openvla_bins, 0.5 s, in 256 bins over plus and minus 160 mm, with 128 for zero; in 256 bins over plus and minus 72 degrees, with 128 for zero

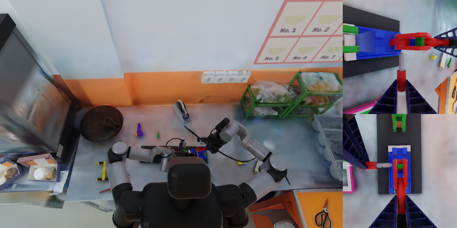R 227 224 1265, -38 48 79, 0 -85 52, 14. L 167 291 1256, 67 11 74, 72 -37 -59, 14. Camera 1320, 1 -53 -85

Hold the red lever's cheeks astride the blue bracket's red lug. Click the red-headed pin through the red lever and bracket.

128 128 128 128 128 128 0 128 124 131 128 128 128 0
